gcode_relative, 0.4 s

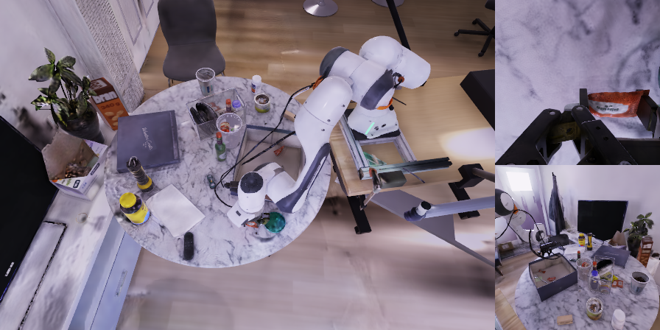R 566 390 29, -1 0 -100, -98 19 1, 49. Camera 639 800 1136, -7 -53 -85, -99 13 0

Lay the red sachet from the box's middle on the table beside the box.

G91 G1 X0.2 Y0.1 Z-10.5 A0.0 B0.0 C0.0 S9.5
